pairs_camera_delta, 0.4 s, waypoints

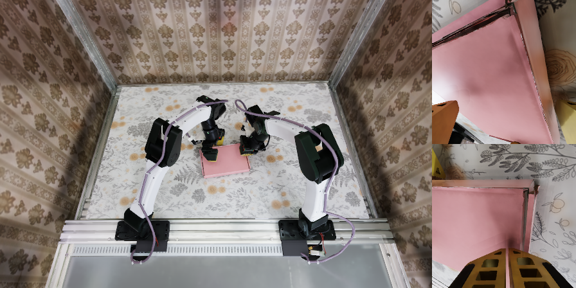R 121 40 1020, -34 52 79, 93 6 36, 0. L 6 34 1034, 24 76 60, 25 -65 72, 92. Camera 946, -3 -50 -86

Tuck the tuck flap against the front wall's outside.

R: position x=-11 y=+1 z=-24 rotation rx=+8.1 ry=-1.0 rz=+2.0 | L: position x=+0 y=-2 z=+3 rotation rx=+0.5 ry=+0.3 rz=+0.0
